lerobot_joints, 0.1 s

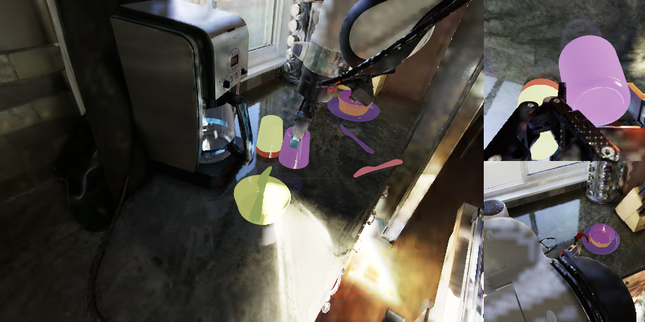R joints 5 -5 -1 -143 5 148 -20, 503 43 102, 15 6 -99, -34 94 1, 62. Camera 264 531 430, 51 -61 -61, -76 -65 2
{"j1.pos": 5.3, "j2.pos": -5.3, "j3.pos": -1.3, "j4.pos": -143.0, "j5.pos": 4.5, "j6.pos": 148.2, "j7.pos": -19.9, "grip.pos": 70}

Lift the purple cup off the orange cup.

{"j1.pos": 5.4, "j2.pos": -1.0, "j3.pos": -1.3, "j4.pos": -143.6, "j5.pos": 5.4, "j6.pos": 153.7, "j7.pos": -21.3, "grip.pos": 25}
